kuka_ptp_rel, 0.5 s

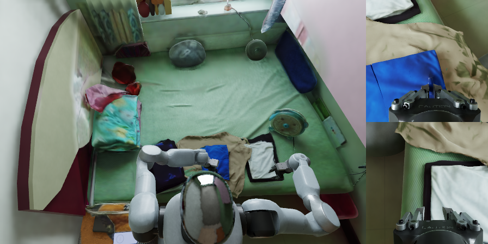R joints -63 27 18 68 -18 22 -68, 290 -550 90, -1 18 -98, 100 5 0, 38. L joints -2 -82 82 -72 -33 23 27, 326 -177 63, -13 -44 -89, -94 35 -4, 10. Camera -23 49 1462, 49 1 -87, -2 -100 -2

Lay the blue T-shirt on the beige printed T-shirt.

R: PTP_REL {A1 1.86, A2 1.97, A3 -1.57, A4 -2.47, A5 -2.46, A6 0.75, A7 1.14}
R: GRIP(37.0)
L: PTP_REL {A1 3.09, A2 -0.32, A3 -0.87, A4 0.95, A5 1.96, A6 0.58, A7 0.27}
L: GRIP(0.0)
